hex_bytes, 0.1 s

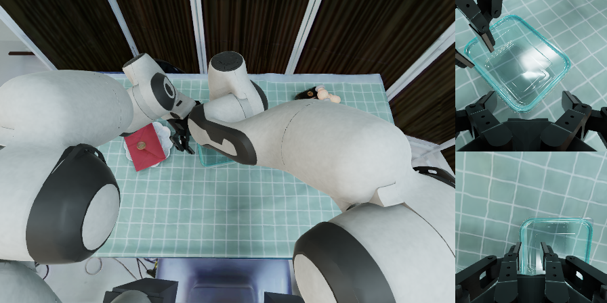R 3 737 377, 0 100 -1, 20 -1 -98, 25. L -84 763 351, 45 84 -30, -55 -1 -84, 85. Camera 830, 1 92 38, 100 -1 0

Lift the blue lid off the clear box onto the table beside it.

8007FD811800800800B408047FE7FC800800800003
